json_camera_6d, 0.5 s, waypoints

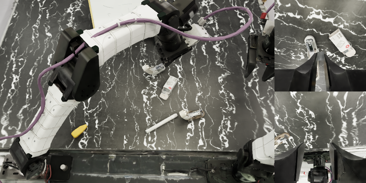R 366 -55 685, -1 41 91, 98 18 -8, 49. L 104 -102 763, 34 32 88, 33 84 -43, 12. Camera 707, 1 -47 -88
{"right": {"position": [0.366, -0.055, 0.685], "rotation": [0.198, -0.893, 0.403, 0.980, 0.183, -0.076], "gripper": 0.049}, "left": {"position": [0.104, -0.102, 0.763], "rotation": [0.881, -0.438, -0.181, 0.330, 0.841, -0.430], "gripper": 0.012}}

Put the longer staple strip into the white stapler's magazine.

{"right": {"position": [0.366, -0.055, 0.685], "rotation": [0.190, -0.897, 0.398, 0.982, 0.176, -0.071], "gripper": 0.050}, "left": {"position": [0.094, -0.110, 0.788], "rotation": [0.823, -0.567, -0.049, 0.507, 0.770, -0.386], "gripper": 0.008}}
